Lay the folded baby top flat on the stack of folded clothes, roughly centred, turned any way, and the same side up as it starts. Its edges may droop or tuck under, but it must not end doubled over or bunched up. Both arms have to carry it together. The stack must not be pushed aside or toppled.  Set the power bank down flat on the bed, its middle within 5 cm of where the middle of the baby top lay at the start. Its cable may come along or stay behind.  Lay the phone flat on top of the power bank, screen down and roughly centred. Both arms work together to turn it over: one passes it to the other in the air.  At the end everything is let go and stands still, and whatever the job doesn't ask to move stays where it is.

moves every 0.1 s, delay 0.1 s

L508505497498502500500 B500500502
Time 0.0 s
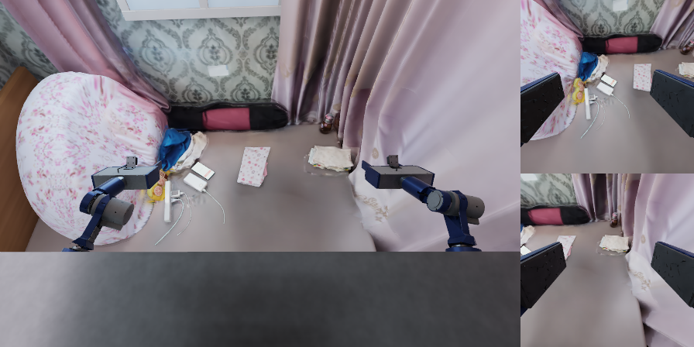C559 R603682368500567574600499501087e606632239 L404682368497566575600502503086e403632238 E500560

R499495503 L517513493496504498500
R499495503 L530520489493507497490
R500497502 L539525485490510498490
R500498501 L547528483489512497489
L550530483488512497492
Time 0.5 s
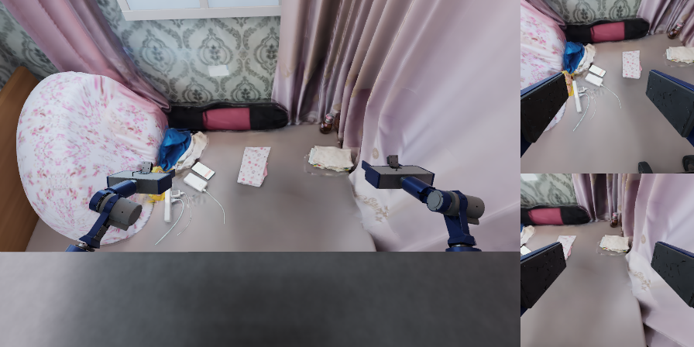C559 R603682368500567574600499501087e606632239 L418690363508574566599498490075e401632241 E500560

L553528481488513497491
L554523481488514496493
L556517481487514496493
L557511481486514496495
L559504481486514496500
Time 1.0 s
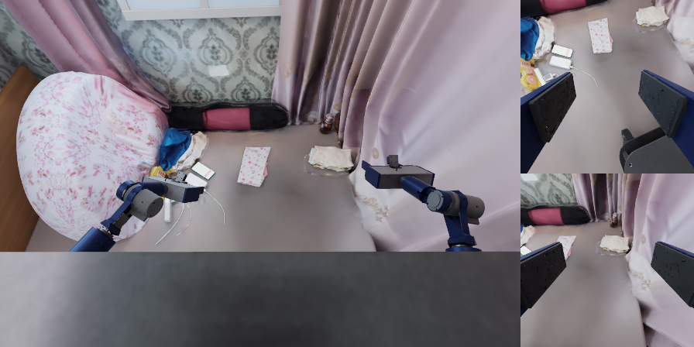C559 R603682368500567574600499501087e606632239 L445702354526586543593489466062e402631252 E500560

L560499481487514496500
L556496482488514496500
L551496483488513496500
L539496488491509497500
L529496491494506498500
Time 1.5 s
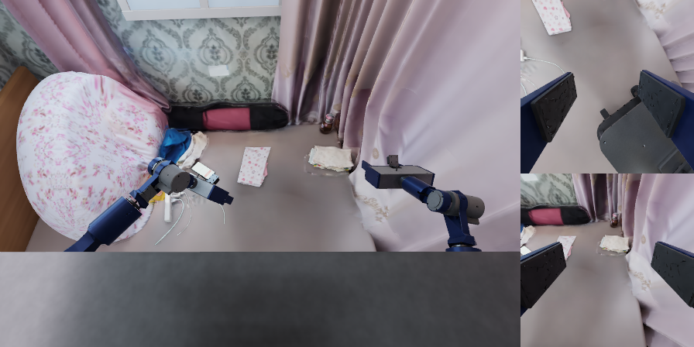C559 R603682368500567574600499501087e606632239 L472701345538591515582475449061e409627269 E500560

L516499494497503499500
L507500497
L503501498
L503501498
L503501498
L503501498
L502501498
hold
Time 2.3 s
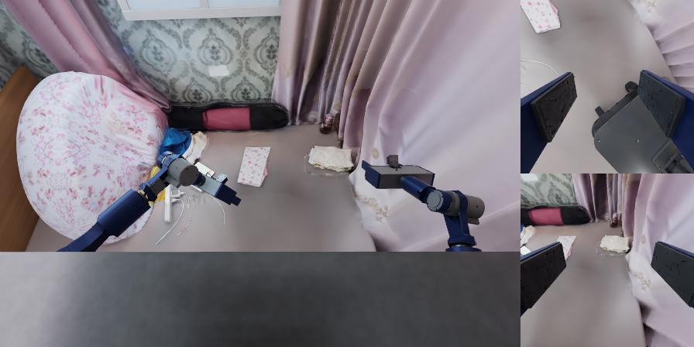C559 R603682368500567574600499501087e606632239 L477700344539592510580472446061e413625272 E500560

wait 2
R496501501500500501500e499500502
R485503502499500505500e499500505
R471506503497500509500e499500509
R457508504495500513500e497499514
R445509503493500516500e496499518
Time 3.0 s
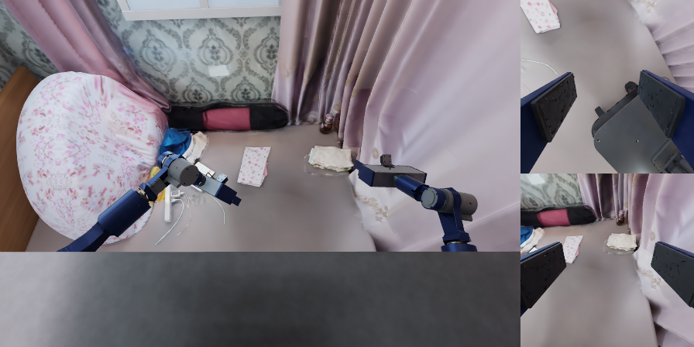C559 R594683369494569572600509500087e605632241 L477700344539591510580472446061e413625272 E500560

R435509501492500518500e497498521
R428508497490500519500e497497524
R425508492487500519500e496495526
R424508487485501518500e495494529
R426507481483501516500e495493530
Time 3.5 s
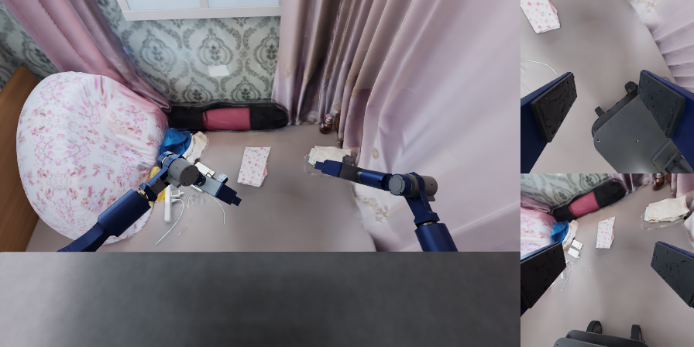C559 R558689367470576558591542493087e603630253 L477700344539591510580472446061e413625272 E500560

R432507475482500513500e496491530
R440508471481501510500e496490530
R450509468481502506500e496488530
R460510467481502502500e497487529
R472511468482503500500e497487528
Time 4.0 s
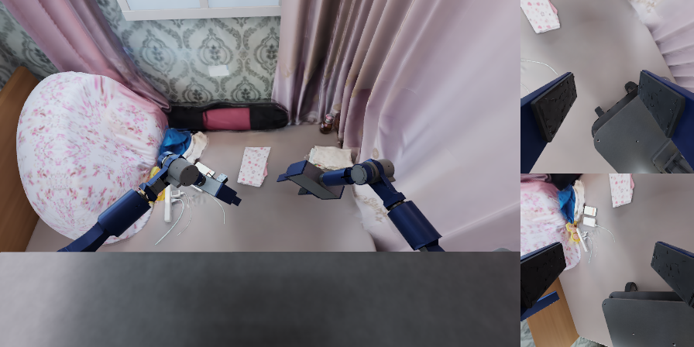C559 R526694351456584531581552472087e601626268 L477700344539591510580472446061e413625272 E500560

R482511471484504498500e498487524
R492512473486505495500e499487522
R498511478489505494500e499488520
R503510482491504494500e499489517
R506508487493504494500e499491514
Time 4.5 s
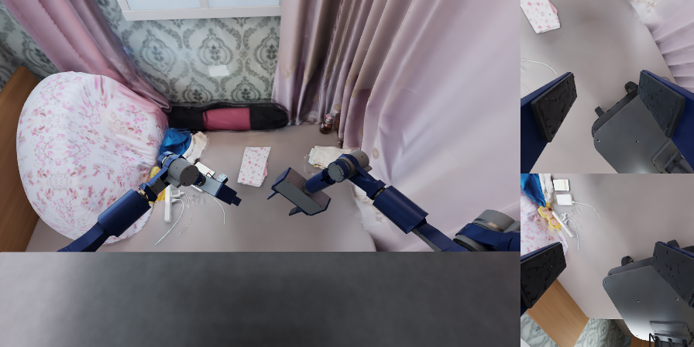C559 R520700337464593511580537453087e600619280 L477700344539591510580472446061e413625272 E500560

R506505492495503495500e499493510
R503503496497502497500e499496506
Re500499502
hold
hold
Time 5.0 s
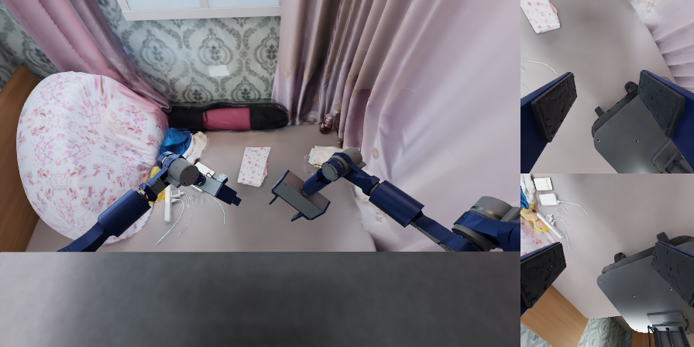C559 R521702334470595506580529447087e600617284 L477700344539591510580472446061e413626272 E500560

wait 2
R500507500e501507499 L500506501e500507500
R500514500e501514499 L500514500e500514500
R500517500e502518499 L500518500e499518500
R500517499e501518499 L500518500e499518500
R500518500e501518499 L500518500e500518499
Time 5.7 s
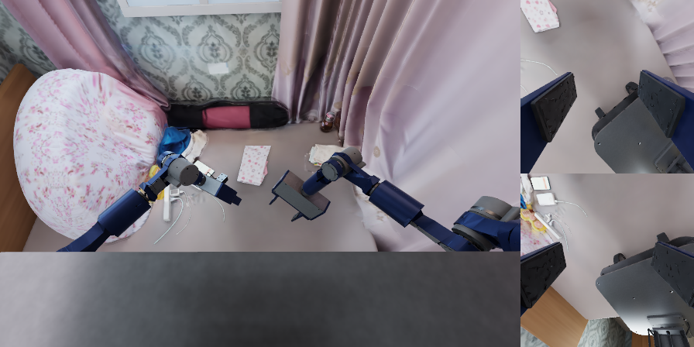C559 R521702334470595506580529447087e600617284 L477700344539591510579472446061e413625272 E500560

R500518500e501518500 L500518500e500518499
R500518500e501518500 L500518500e500518499
R500518500e501518499 L500518500e500518499
R500518500e501518499 L500518500e499518499
R500518500e501518499 L500518500e499517500
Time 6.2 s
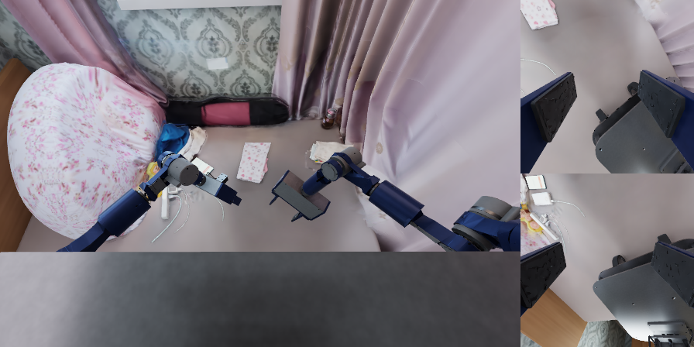C559 R521702333470595506580528447087e600616284 L477700344539591510579472446061e413625272 E500560

R500518500e501517499 L500518500e500517499
R500518500e501518500 L500518500e500518499
R500518500e501518500 L500518500e499518499
R500518500e501518499 L500518500e499518499
R500518500e501518499 L500517500e500517499
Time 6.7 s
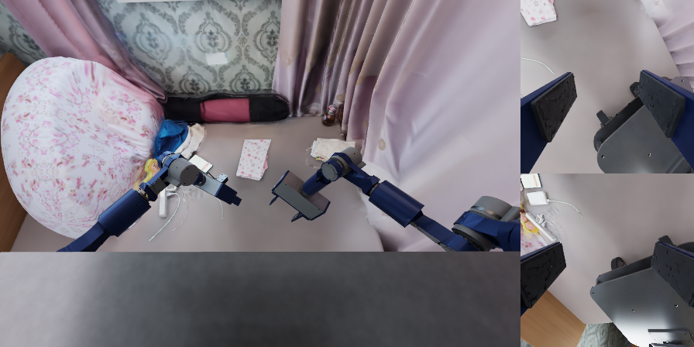C559 R521702333470595506580528447087e600616284 L477700344539591510579472446061e413625272 E500560

R500518500e501518499 L499518500e500518499
R501518500e501518499 L500518500e499518499
R501518500e501518499 L500518500e499518500
R500518500e501517500 L500518500e500518499
R500518500e501517500 L500518500e500518499
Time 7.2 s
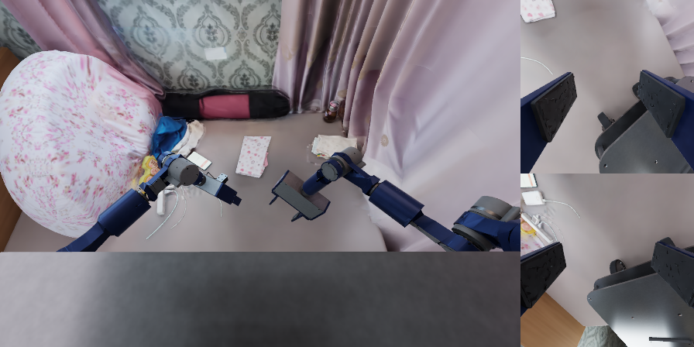C559 R521702333470595506580529447087e600616284 L477700344539591510579472446061e413625272 E500560

R500518500e501518499 L500518500e499518499
R500518500e500518499 L500518500e499518499
R500518500e501518499 L500518500e500518499
R500518500e501518499 L500518500e500518499
R500518500e501518499 L500518500e499518499
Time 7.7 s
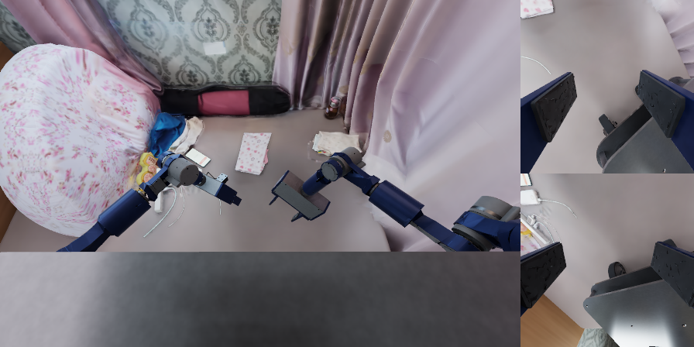C559 R521702333470595506580529447087e600616284 L477700344539591510579472446061e413625272 E500560

R500518499e501517499 L500518500e499517499
R500518500e501517499 L500518500e500517499
R500518500e501518499 L499518500e499518499
R500518500e501518499 L499518500e499518499
R500518500e501518499 L500518500e500518499
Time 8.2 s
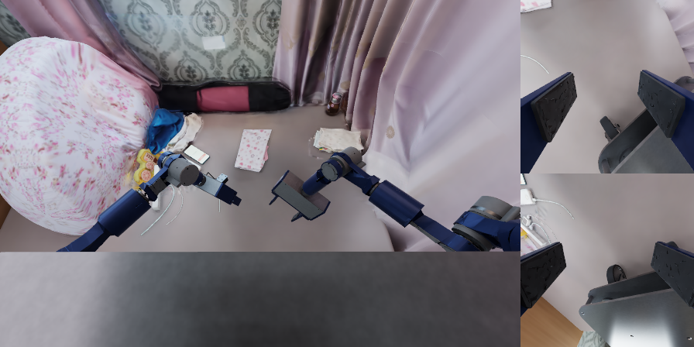C559 R521702333470595506580529447087e600616284 L477700344539591510580472446061e413625272 E500560

R500518500e501518500 L500518499e500518499
R500518500e501518500 L500518500e499518499
R500518500e501518499 L500518500e500518500
R500518500e501518499 L500518500e500517499
R500517500e501518499 L500518500e500517499
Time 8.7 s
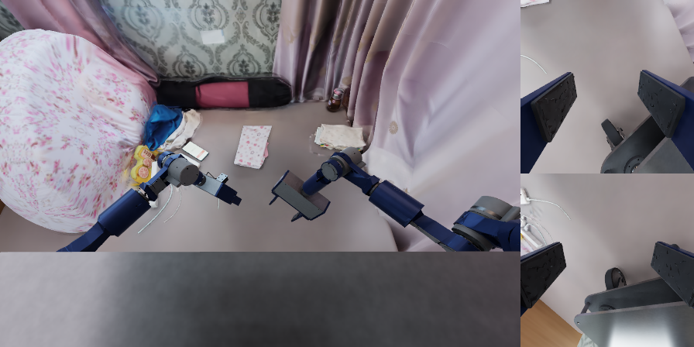C559 R521702333470595506580529447087e600616284 L477700344539591510579472446061e413625272 E500560

R500517500e501518499 L500517500e499518499
R500518500e501518500 L500518500e499518499
R500518500e501518500 L500518500e499518499
R500518500e501518499 L500518500e500518499
R500518500e501518499 L499518500e500517499
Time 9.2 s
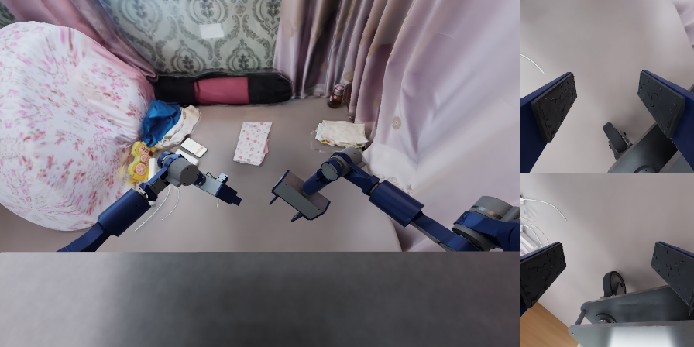C559 R521702333470595506580528447087e600616284 L477700344539591510579472446061e413625272 E500560

R500518500e501517499 L499518500e499517499
R500518500e501518499 L500518500e499518499
R500518500e501518499 L500518500e500518499
R500518500e501518499 L500518500e500518499
R500518500e501518500 L500518500e499518499
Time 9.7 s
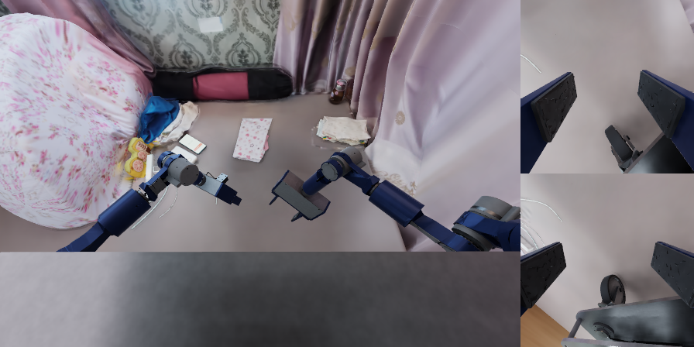C559 R521702333470595506580528447087e600616284 L477700344539591510579472446061e413625272 E500560

R500518500e501518500 L500518500e499518499
R500518500e501518499 L500518500e499517499
R500518500e501518499 L500518500e500517499
R501518500e501518499 L500518500e500518499
R500518500e501518499 L500518500e499518499
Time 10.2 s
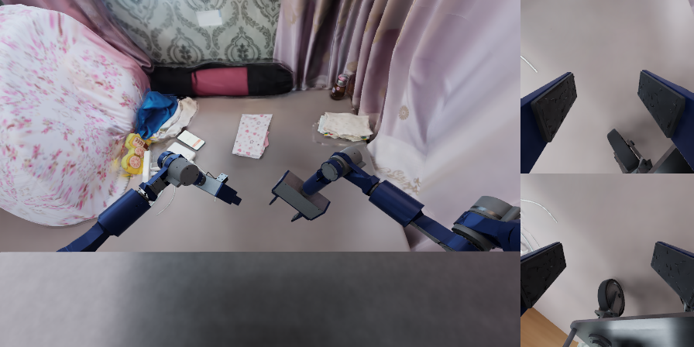C559 R521702333470595506580528447087e600616284 L477700344539591510579472446061e413625272 E500560

R500518500e501517500 L500518500e499518499
R500518500e501517500 L499518500e499518499
R500518500e501518499 L499518499e499518499
R500518500e501518499 L500518500e500518499
R500518500e501518499 L500518500e500518500
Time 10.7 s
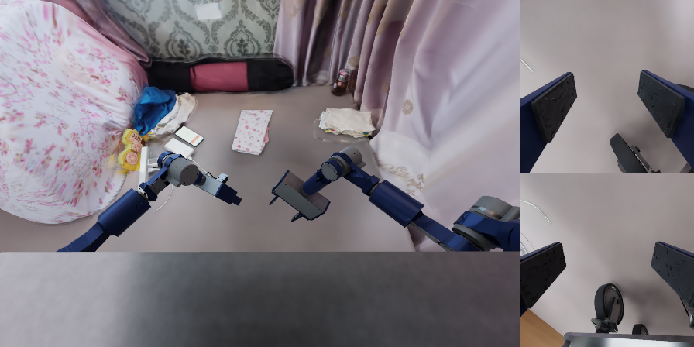C559 R521702333470595506580528447087e600616284 L477700344540591510579472446061e413625272 E500560

R500512500e501512499 L500512500e500512499
R500506500e501506499 L500506500e500505499
R500503500e501503499 L500503500e499503500
R500502500e502504500 L500503500e499504499
R500502500e502504500 L500503500e499505499
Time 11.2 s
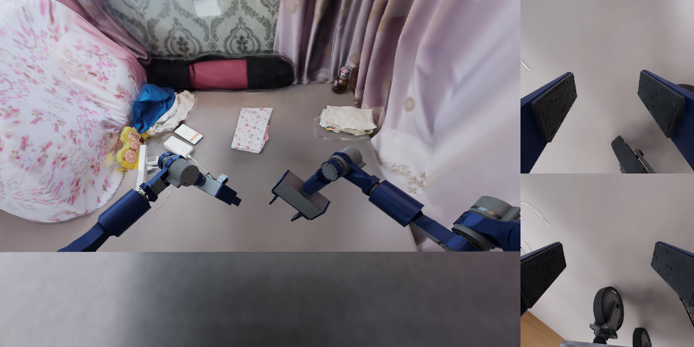C559 R521702334470595506580529447087e600617284 L477701344539591510580472446061e413625272 E500560

R500503500e502505500 L500503500e499506499
R501504500e501504500 L500503500e499505499
R500503500e501503500 L500502500e499504499
R500503500e501504500 L500503500e499505499
R500503500e502505500 L500503500e499506499
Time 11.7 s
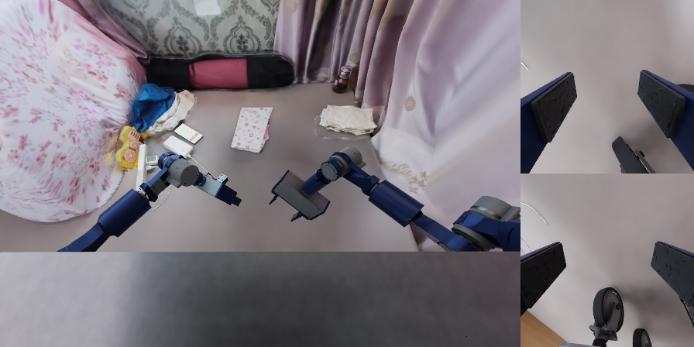C559 R521702334470595506580529447087e600616284 L477701344539591510579472446061e413625272 E500560

R500504500e501504500 L499504500e499504499
R500503500e501503500 L499503500e499503499
R500503500e502504500 L500503499e499504499
R500502500e502505500 L500503500e499505499
R500502500e502505500 L500503500e499506499
